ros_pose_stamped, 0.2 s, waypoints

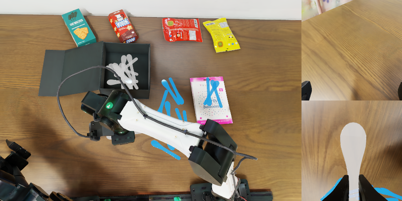R 216 55 106, -3 -5 -100, 100 5 -3, 11. L 181 430 141, 67 59 -46, 66 -75 0, 90. Camera 31 45 924, 33 -10 -94, -11 -99 7
right_pose: {position: {x: 0.2159, y: 0.0549, z: 0.1055}, orientation: {x: 0.690, y: 0.724, z: -0.028, w: 0.008}}
right_gripper: {position: 0.0107}
left_pose: {position: {x: 0.1810, y: 0.4302, z: 0.1412}, orientation: {x: -0.799, y: -0.304, z: -0.486, w: 0.182}}
left_gripper: {position: 0.0896}

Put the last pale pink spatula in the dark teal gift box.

right_pose: {position: {x: 0.2184, y: 0.0593, z: 0.1191}, orientation: {x: 0.690, y: 0.724, z: -0.009, w: 0.005}}
right_gripper: {position: 0.0000}
left_pose: {position: {x: 0.1810, y: 0.4301, z: 0.1409}, orientation: {x: -0.799, y: -0.304, z: -0.486, w: 0.181}}
